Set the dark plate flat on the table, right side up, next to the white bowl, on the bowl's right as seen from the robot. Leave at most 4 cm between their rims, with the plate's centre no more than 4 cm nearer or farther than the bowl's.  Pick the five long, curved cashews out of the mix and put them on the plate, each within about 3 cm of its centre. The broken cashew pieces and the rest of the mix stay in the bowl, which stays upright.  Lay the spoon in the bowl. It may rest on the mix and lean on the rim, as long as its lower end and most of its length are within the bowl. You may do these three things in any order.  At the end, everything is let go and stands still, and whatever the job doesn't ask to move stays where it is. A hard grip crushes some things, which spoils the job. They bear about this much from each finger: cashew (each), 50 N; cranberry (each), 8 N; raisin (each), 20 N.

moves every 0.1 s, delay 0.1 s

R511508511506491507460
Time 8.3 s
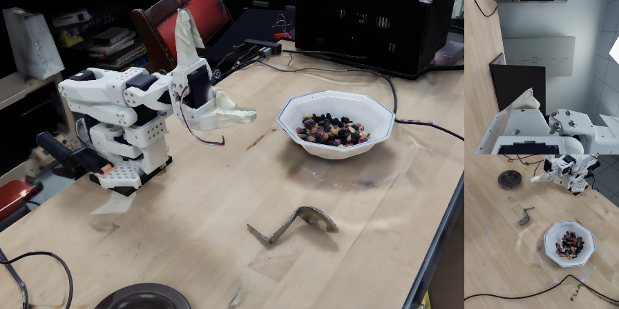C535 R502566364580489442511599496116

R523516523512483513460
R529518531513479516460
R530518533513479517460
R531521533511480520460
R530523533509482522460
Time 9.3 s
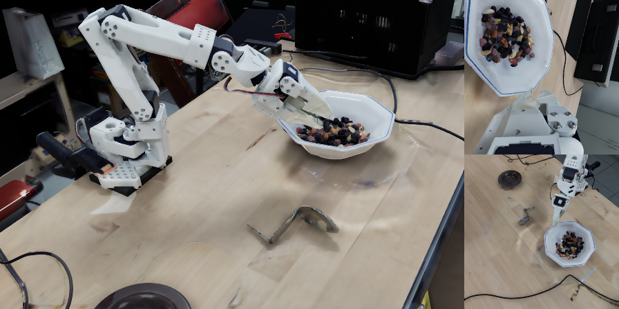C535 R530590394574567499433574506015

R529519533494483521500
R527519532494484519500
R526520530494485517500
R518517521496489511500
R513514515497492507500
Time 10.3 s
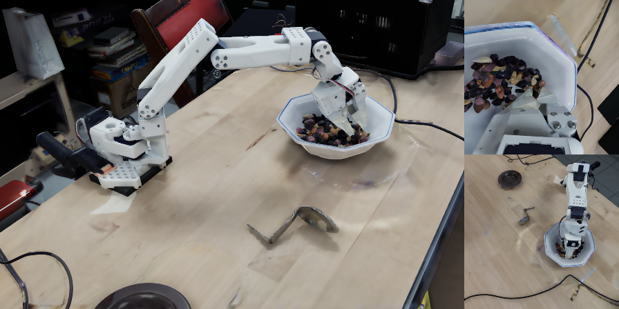C535 R543605408542590507412542479015

R500498503
R500498502
R501498501
hold
hold
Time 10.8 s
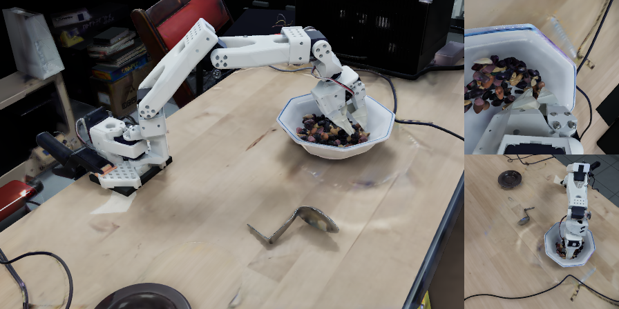C535 R543605409542590507412543478015

R502501498500501499500
R504501496500502498500
R503502495500502497500
R502504496500501499500
R500507498
R501504498
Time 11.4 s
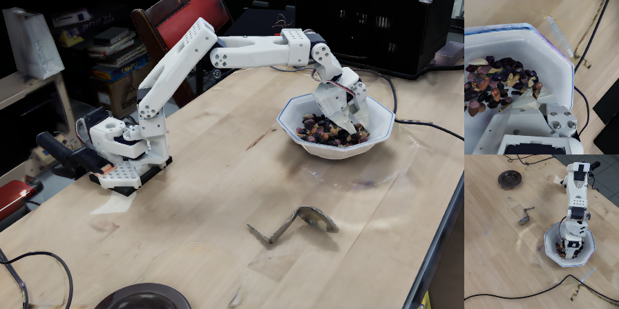C535 R545605409546589508414546478015

R500503498
R500503497
R500503497
R500503497
R500503497
R500502498
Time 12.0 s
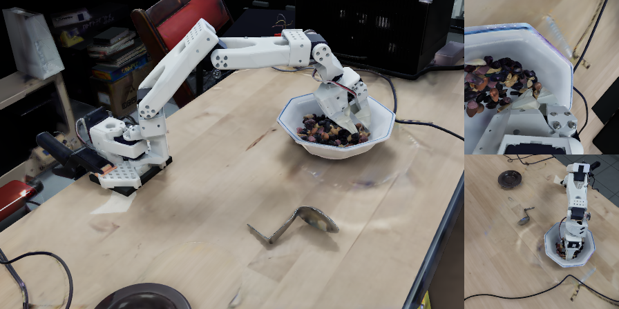C535 R545605409546588508414547478015

R500502498
R500502498
R499502498
R499502498
hold
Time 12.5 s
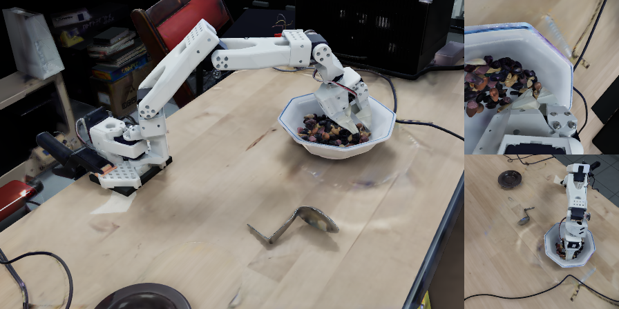C535 R545605409547588507414547478015

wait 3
R499502503500500501500
R499503506
R498504506501500501500
R498504505
R499503503
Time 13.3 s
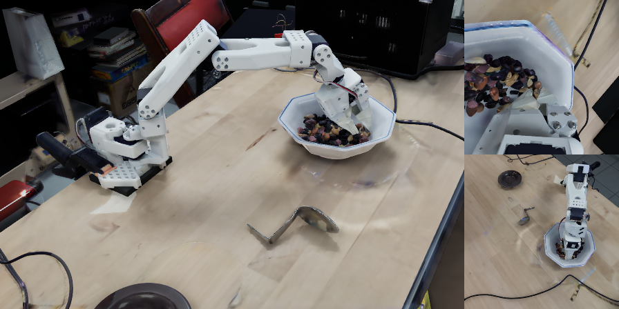C535 R545605409546588507414547479015

R499503503
R498503504
R498503503
R499503503
R499502503
R499502502
R499502502
R499502502
R499502502
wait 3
R499501501500500501495
R500501501500500500495
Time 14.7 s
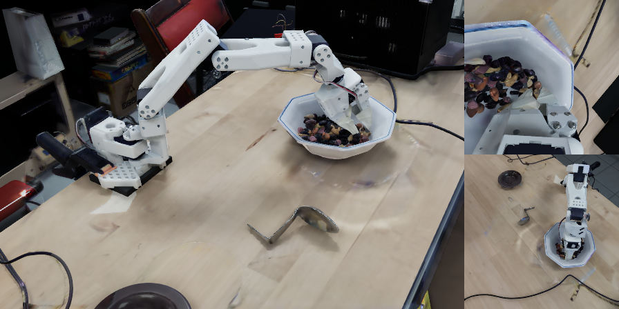C535 R546605409547588507414547479014

R499501500500500501495
R500500500500500500495
R500501500500500500495
R499501500500500501495
hold
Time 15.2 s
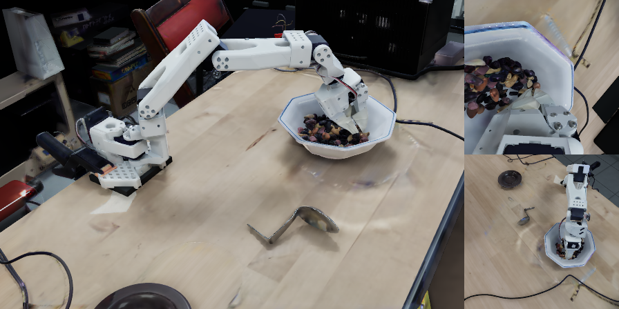C535 R546605409547588508414547479006

hold
R501497500500500500506
R501494500
R502486500500500498500
R503477500500500496500
R504474498501500495500
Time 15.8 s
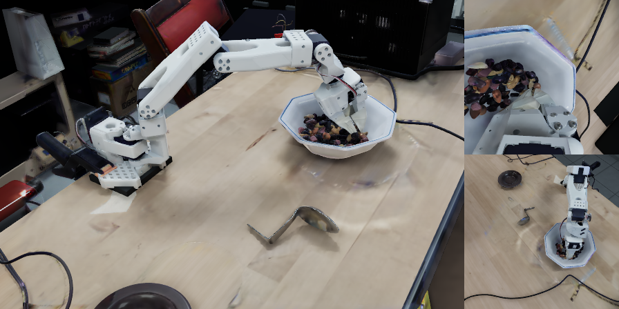C535 R545605410544590508413544478006

R505473496501501493500
R505478496501501494500
R505481496501501494500
R506483496501501494500
R505484496501501494500
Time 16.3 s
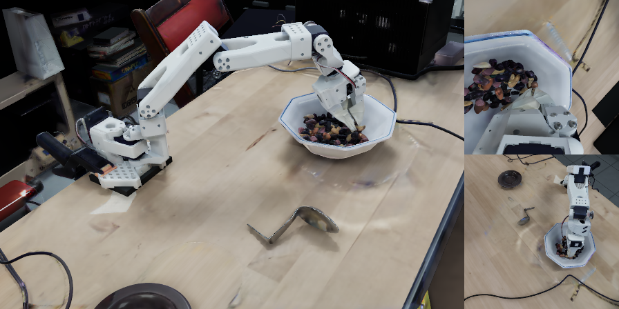C535 R544603411543590508413543477006

R505484496501501494500
R505485496501501495500
R503490496500501497500
R503493497
R501496498
